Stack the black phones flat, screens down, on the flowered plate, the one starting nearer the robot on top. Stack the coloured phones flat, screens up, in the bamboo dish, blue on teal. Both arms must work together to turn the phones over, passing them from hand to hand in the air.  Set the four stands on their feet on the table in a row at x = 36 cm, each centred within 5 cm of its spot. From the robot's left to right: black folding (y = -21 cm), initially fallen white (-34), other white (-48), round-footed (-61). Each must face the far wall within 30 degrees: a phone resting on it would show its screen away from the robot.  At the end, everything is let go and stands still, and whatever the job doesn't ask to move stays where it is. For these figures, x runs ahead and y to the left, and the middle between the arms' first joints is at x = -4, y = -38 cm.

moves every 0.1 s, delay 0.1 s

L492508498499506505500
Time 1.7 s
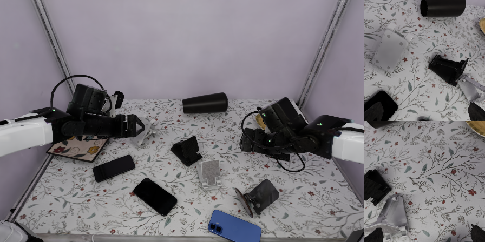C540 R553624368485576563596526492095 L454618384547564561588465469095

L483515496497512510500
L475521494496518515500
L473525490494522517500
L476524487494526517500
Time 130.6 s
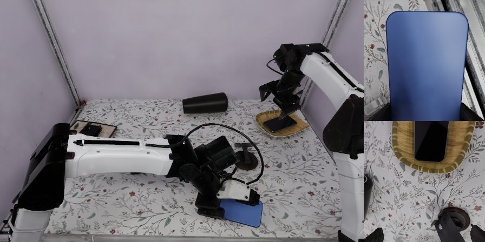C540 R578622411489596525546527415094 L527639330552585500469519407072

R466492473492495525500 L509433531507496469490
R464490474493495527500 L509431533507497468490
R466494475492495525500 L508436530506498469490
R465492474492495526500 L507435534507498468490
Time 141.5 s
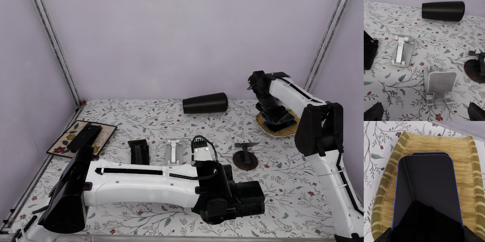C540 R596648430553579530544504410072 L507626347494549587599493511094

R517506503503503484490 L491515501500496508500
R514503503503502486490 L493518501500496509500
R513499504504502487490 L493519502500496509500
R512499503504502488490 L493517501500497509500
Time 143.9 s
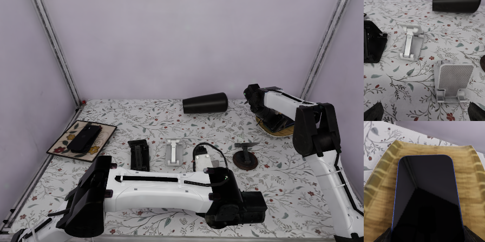C540 R601656431566569530542500409072 L506632347485550585599500517094

hold
hold
hold
R500499501500500501523 L506510510500499500500
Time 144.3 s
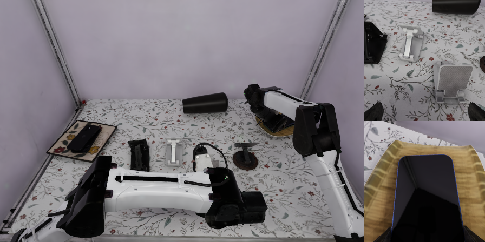C540 R601656431566569530542500409072 L506632347485550586599500517094

R499499501500500501523 L512520520500498500500
R500499501501500501522 L511520519
R499498503 L513524524
R499499504 L516523525
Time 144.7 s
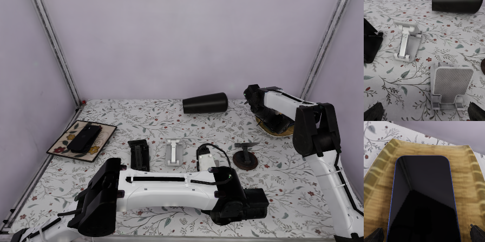C540 R601656430566569529542498409093 L508638353482549585598501520094

R499499504 L517514518
R499499504 L519518521
R499499503 L519522523
R499499502 L517516519
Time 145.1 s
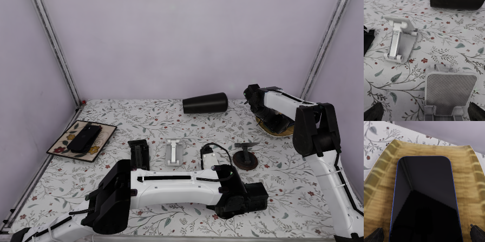C540 R601656431566569530542500409093 L513644359483549585598499520094

L516518519
L513517519
L514510514
L507508509
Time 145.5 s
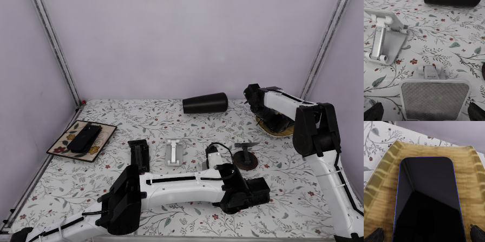C540 R601655431566569531542501409093 L518649364484549586598498520094

L502503504
L502499501
L503498500
L502498500
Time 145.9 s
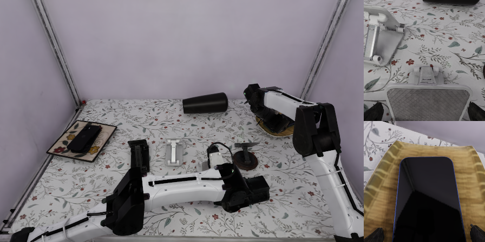C540 R601655431566569531542501409093 L518651365483549585598500520094

L502498500
L502498500
L501499500500500499460
L501499499500500499460
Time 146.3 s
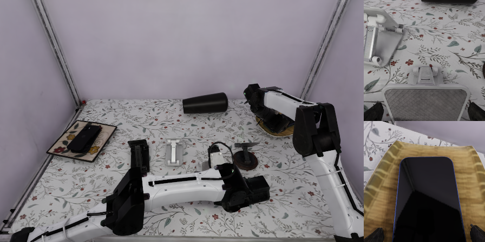C540 R601655431566569531542501409093 L518651365483549585598501518082

L500499499500499499460
L500499499500499499460
L500499499500500499460
L500500499500500499460
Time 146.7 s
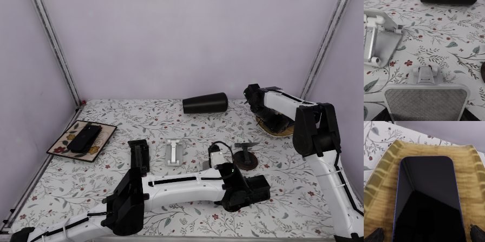C540 R600656431566569531542500409093 L518650366484549586598500518065

R499487496 L499502499
R498476493
R497461489
R496449487
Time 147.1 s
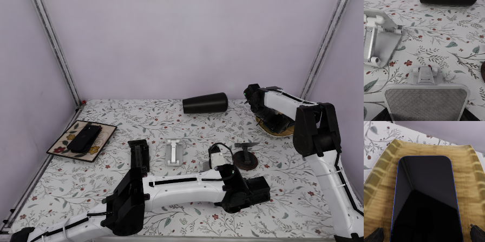C540 R601655430566569530542499409093 L518651365484548586598500518065

R494442486
R493454491
R490453491502492500500 L494488497
R489452489501484499500 L489477494
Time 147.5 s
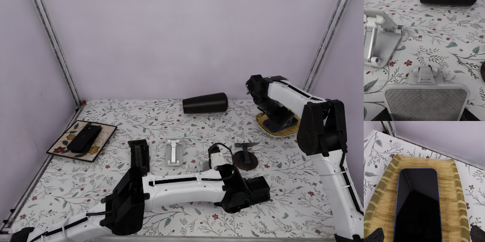C540 R599641427565569530542500409093 L518650365484548586598500518065

R484448485500476498500 L480458489
R477442489503471498500 L478439487
R470444493504469498500 L482435489503506497490
R466453493503468498500 L487438491504513497490
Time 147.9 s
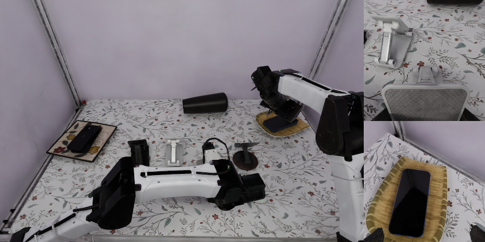C540 R597628419560570540558497419093 L512643363483551584598503519065

R465462492501468497500 L493454495505520499490
R466467489500469497500 L505464498506525497490
R473475495501476497500 L516476501506521496490
R472474494501476498500 L521477503506523495490
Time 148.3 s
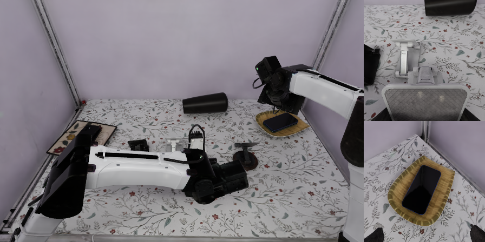C540 R589617414547569555578495438093 L503631360494551586600505504065

R470473492502475498500 L522474504506525495490
R474481493501479498500 L517478503505521496490
R471476490501477498500 L517468505506522495490
R468472490502476499500 L519462507507523493490
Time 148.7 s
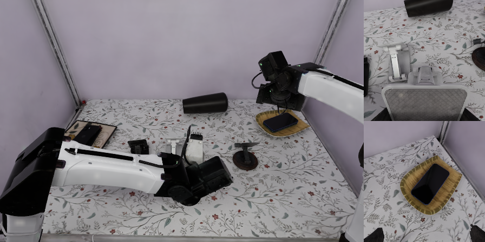C540 R582610409537569563589494455093 L504630359512551585598506483065

R473480492501479499500 L516471505506520495490
R470478489501477499500 L514470504506522496490
R467476487501476498500 L517467505506524494490
R472482490501479498500 L515472503506521495490
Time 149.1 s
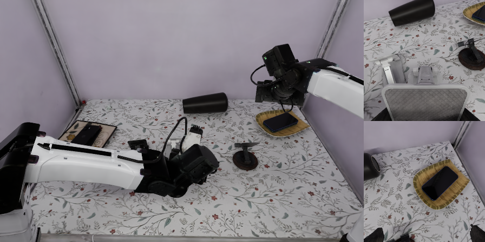C540 R575602405523568569597493475093 L504625360530550581593506463065

R468480486501477498500 L514468504506523494490
R468480483500476498500 L516464504507525493490
R473485486499479498500 L516469502506522494490
R469484483499477498500 L515466503507523494490
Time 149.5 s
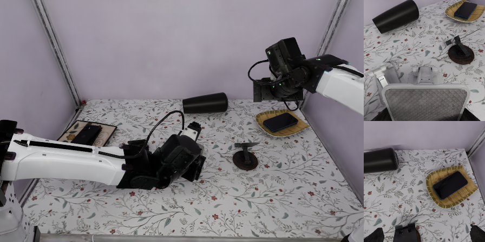C540 R567596399509568573600492495093 L503622362544551574584506446065

R467481481499475498500 L517464503507526493490
R471483485500479498500 L516469501506523493490
R467477483501477499500 L513467503507524493490
R465472482502476499500 L515464502508526493490
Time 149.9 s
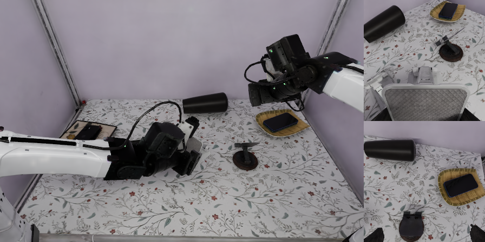C540 R561594394499570571599489512093 L503619363555551566574506433065

R469473486502479500500 L515467501507523493490
R466470483503477500500 L514465502508525493490
R465470480502475500500 L513464502508528493490
R469474484502479500500 L514466500508524493490
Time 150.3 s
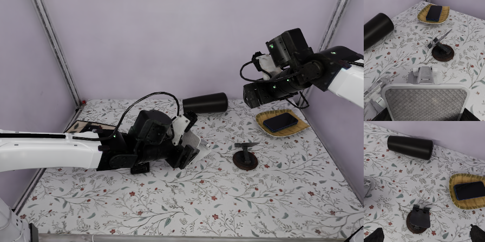C540 R553589388486572568594488533093 L502616364568551554559506420065

R466472480503477501500 L513464501508526493490
R464474478502475500500 L513461500508529493490
R469478482502479500500 L514462499508526493490
R465475479502477501500 L514457502509527492490
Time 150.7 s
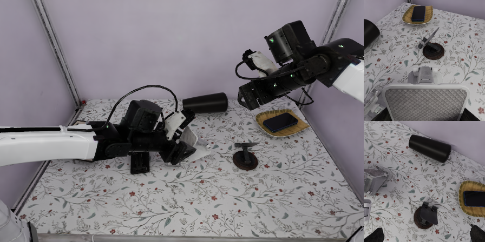C540 R545584381473572564585487551093 L501614366576552539543505410065

R462480478502475500500 L514456503510529491490
R467485482501479500500 L515461501509526492490
R463488480501476500500 L513465503508528493490
R460492479500475499500 L512473504507530495490
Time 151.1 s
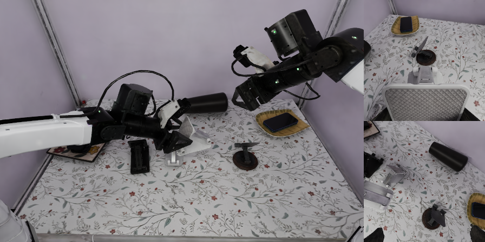C540 R538578374462571559574486565093 L500606368584547527527507404065

R464495485499479499500 L513480502506526496490
R460501482499476500500 L510481504506528496490
R460507480499475499500 L507481502506530496490
R466508484500479500500 L509481501506527495490
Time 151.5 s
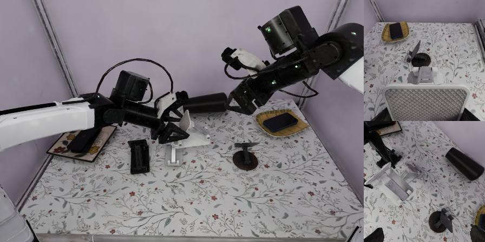C540 R529578368453573550560485579093 L500604370587548510507508401065

R470521488500479500500 L507482503506528495490
R476536494499480499500 L503487501505529496490
R480536498499482500500 L505487501504527495490
R482530501502487503500 L503492500503526495490
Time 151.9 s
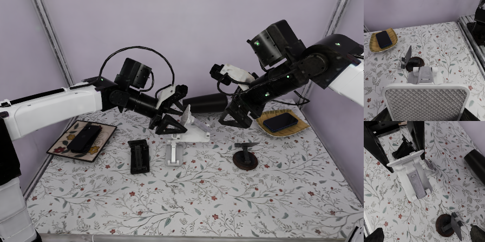C540 R525590363450578536545488588093 L501600374588547494487512402065

R483523504505491507500 L500497497502525496490
R485528506506494508500 L501497497502526495490
R485518507506495508500 L502496496501522495490
R484504510507496508500 L502497493500517494490
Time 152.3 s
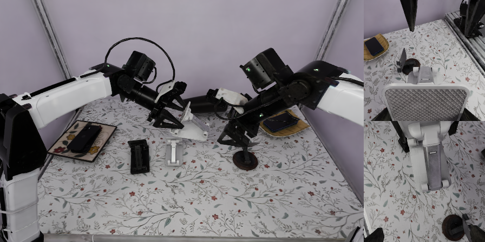C540 R525602361449579533540489591093 L500600376585549481471514405065

R483491511507497508500 L502496490499512494490
R485487509506497507500 L505493491499509493490
R487490507504497506500 L507491495499507493490
R489493506503497505500 L508491496499507492490
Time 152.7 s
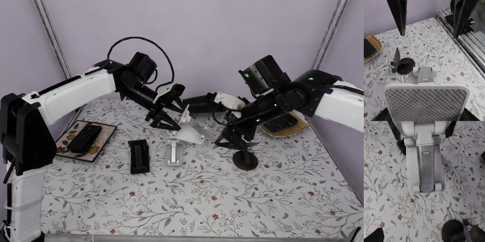C540 R523602363446577535540487590093 L498602374583550476466513407065

R489494506503497505500 L507491497499506493490
R488496505503497504500 L506494498499505494490
R489499505502498503500 L504497498499503496490
R488503505501498503500 L502497498
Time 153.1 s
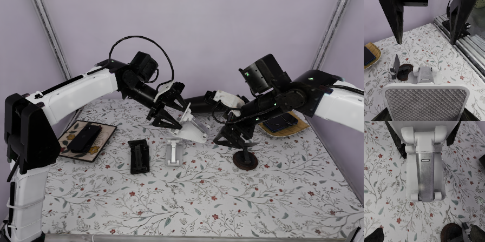C540 R522601364445575536540486591093 L500600374585545472462514409065

R488506507 L501498499
R485512509
R481517511
R478522512
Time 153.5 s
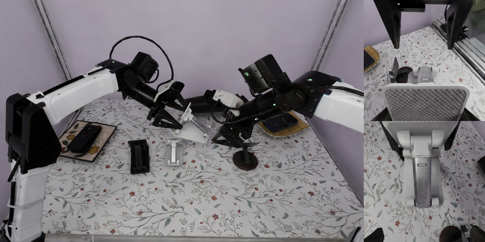C540 R521601365443573538540485590093 L500599373585544471461514409065

R477525512
R478522511
R480518510
R482514509
